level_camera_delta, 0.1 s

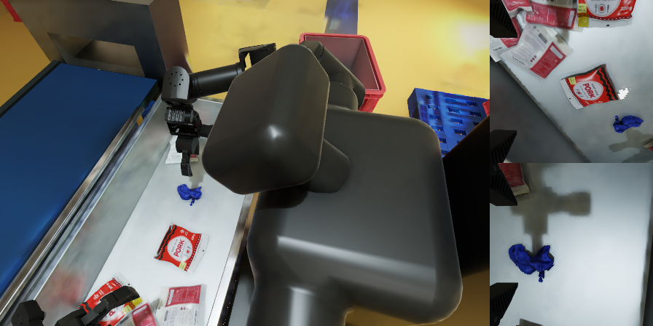R -200 827 563, -4 100 0, -14 0 -99, 95. L -281 727 71, 37 83 42, 55 -56 62, 108. Camera 995, 0 82 57, 100 0 0

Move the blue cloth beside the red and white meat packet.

R503502499500499499499 L500500500500500500500
